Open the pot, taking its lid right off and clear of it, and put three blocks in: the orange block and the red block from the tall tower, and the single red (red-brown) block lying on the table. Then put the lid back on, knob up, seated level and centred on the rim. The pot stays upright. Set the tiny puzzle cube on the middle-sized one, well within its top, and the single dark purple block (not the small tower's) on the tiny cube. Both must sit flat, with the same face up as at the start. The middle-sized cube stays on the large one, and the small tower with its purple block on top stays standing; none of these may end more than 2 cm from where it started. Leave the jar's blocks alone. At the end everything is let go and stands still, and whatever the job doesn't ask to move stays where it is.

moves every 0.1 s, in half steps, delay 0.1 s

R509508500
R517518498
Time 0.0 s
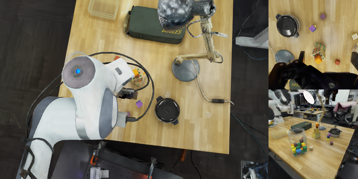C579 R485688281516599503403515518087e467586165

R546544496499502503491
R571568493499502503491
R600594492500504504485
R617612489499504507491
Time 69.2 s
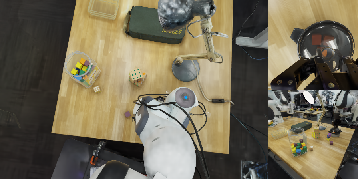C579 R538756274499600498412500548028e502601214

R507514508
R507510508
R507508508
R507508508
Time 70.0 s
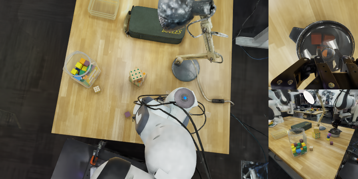C579 R539757275500600499412500548028e503602215

R503504501
hold
hold
hold
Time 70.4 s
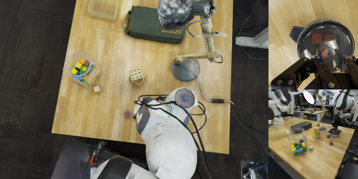C579 R539758275500600499412500548028e504602215

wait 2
R497498499502500499521
R497498499502500499521
R499498498502500499521
R498498496500502500513
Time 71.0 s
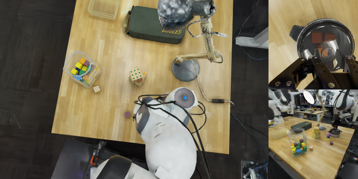C579 R539758276500600499412500548045e503602216

R497498495
R497498495
R491480487498500501500
R486462478497500504500
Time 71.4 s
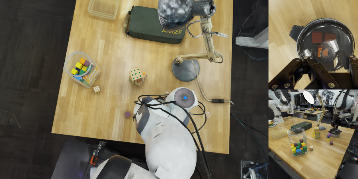C579 R539758276500600499412500548049e503602215

R481442481497498504500
R474422485497496504500
R436428498502488504500
R400440508505482504500
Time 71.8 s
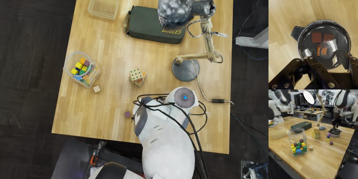C579 R538753275501600499412501548049e500599212

R359460517509468504500
R335476523514460504500
R329484528518450504500
R329488528522444502500
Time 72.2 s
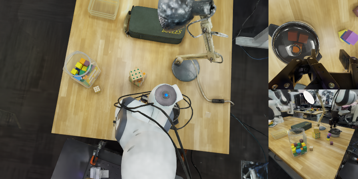C579 R515748281499600505405497531049e493595209

R337488531523440501505
R343490533525436500505
R346498535525436500500
R349508540526436497500
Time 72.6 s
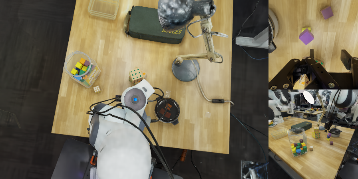C579 R489747287494598517400495499055e488595211

R351526544524440498500
R348544548522442499500
R357562547520450499500
R368572551518456499500
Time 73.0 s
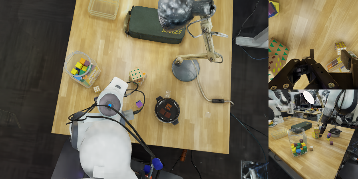C579 R465751292489596527405497470055e483599218

R406576548513468500500
R437576543509476500500
R474564537506486499500
R496550530504490498500
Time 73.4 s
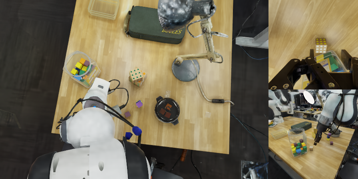C579 R451760296485594530409499458055e478606229

R504532525502494499500
R505518522
R503508519
R502504517
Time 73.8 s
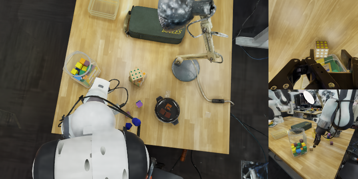C579 R451764297485594530409499458055e478610233

R503504514
R503504514
R504504512
R502504508
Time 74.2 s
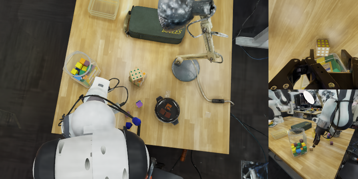C579 R451764298485594530410499456055e478611234

R502504504
hold
hold
hold
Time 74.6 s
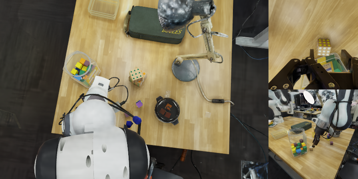C579 R451764299485594530410500456055e478611234

hold
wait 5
R497510504500504500500
R496520509500508500500
R492538515500508500500
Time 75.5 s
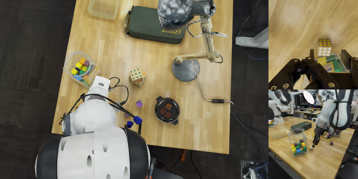C579 R451765299485594530410499456055e478612235

R492552523500510500500
R491554525501510497500
R493550524502508499500
R493540520504508498500
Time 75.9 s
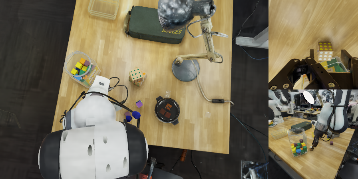C579 R450771301485594529410499457055e478616238

R496530518504506498500
R500520513504506498500
R501512511504506498500
R503506510503506496460
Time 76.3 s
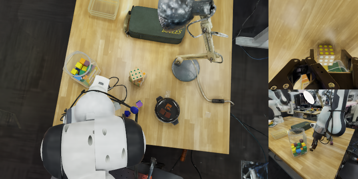C579 R449774302484594529410498457055e477620241

R504502507503506496460
R504502507503506496460
R503502505503506496460
R500502504502504499469
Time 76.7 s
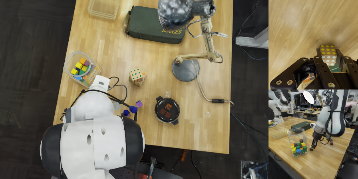C579 R450774302485594530409499458030e476620241

R499502503502504499470
R505488488498502501470
R509472475496502500470
R514440467
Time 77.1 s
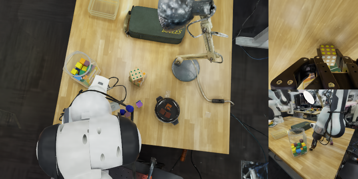C579 R450774303486594531409500460029e475619240

R517408459
R522366461
R525338462
R546336471495500498490
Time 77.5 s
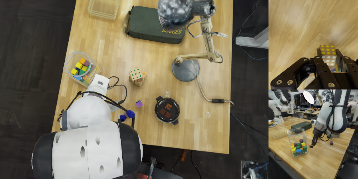C579 R450765303486594532408500461029e476613235

R566348476494500497490
R606390486494500497490
R634428496494500494490
R655460510494498494490
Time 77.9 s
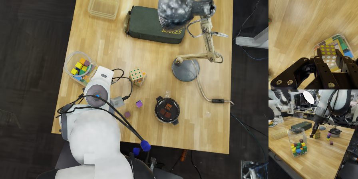C579 R461743305486594532407498464029e484599219

R656478520495496496490
R648472534498494496490
R638464546499494498490
R619462545500492500490
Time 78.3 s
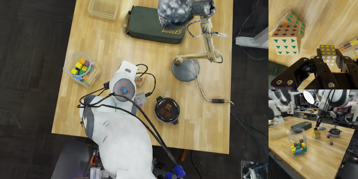C579 R486739310489594532406500467029e495598213

R604462542498492501490
R572484529498492501490
R549504519498492501490
R521518509498492501490
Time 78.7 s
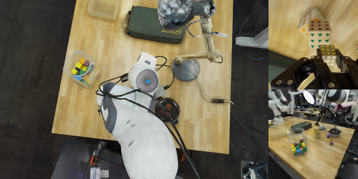C579 R499735316489594533405500468029e501599211

R510524501497490499490
R508518498497492499490
R509510500499492498490
R509502500498492496490
